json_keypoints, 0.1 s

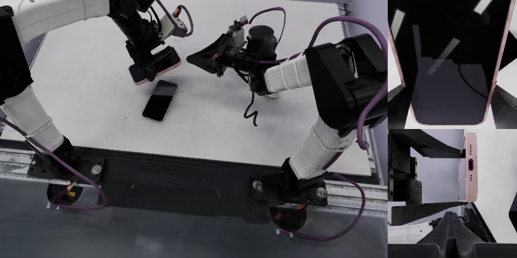R 307 -13 155, 35 92 -18, -2 -18 -98, 0. L 291 113 119, 8 -31 -95, -86 -51 9, 75. Camera -149 -63 699, 41 4 -91, 10 -99 0
{"right": {"points": [264.3, -123.2, 176.6, 306.9, -11.2, 165.1, 306.5, -14.9, 145.4]}, "left": {"points": [281.2, 150.0, 232.7, 250.1, 88.9, 123.3, 331.5, 137.5, 114.4]}}

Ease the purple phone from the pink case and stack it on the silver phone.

{"right": {"points": [265.3, -116.8, 173.8, 309.8, -5.3, 164.3, 309.6, -8.7, 144.5]}, "left": {"points": [281.2, 150.0, 232.7, 267.6, 99.4, 121.4, 313.9, 127.0, 116.4]}}
